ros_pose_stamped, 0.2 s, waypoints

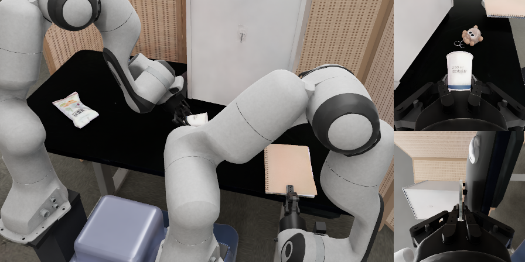R 279 -457 64, 96 27 2, 2 -3 -100, 9. L 480 -46 49, 20 -55 -81, -95 -33 -1, 58. Camera -483 -463 936, 69 28 -66, 38 -93 0
right_pose: {position: {x: 0.2786, y: -0.4565, z: 0.0636}, orientation: {x: -0.565, y: 0.415, z: -0.440, w: 0.561}}
right_gripper: {position: 0.0087}
left_pose: {position: {x: 0.4796, y: -0.0463, z: 0.0491}, orientation: {x: 0.774, y: -0.553, z: 0.254, w: 0.176}}
left_gripper: {position: 0.0582}

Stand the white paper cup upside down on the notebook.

right_pose: {position: {x: 0.2920, y: -0.4393, z: 0.1111}, orientation: {x: -0.607, y: 0.394, z: -0.393, w: 0.568}}
right_gripper: {position: 0.0003}
left_pose: {position: {x: 0.4669, y: -0.0083, z: 0.0724}, orientation: {x: 0.752, y: -0.582, z: 0.244, w: 0.190}}
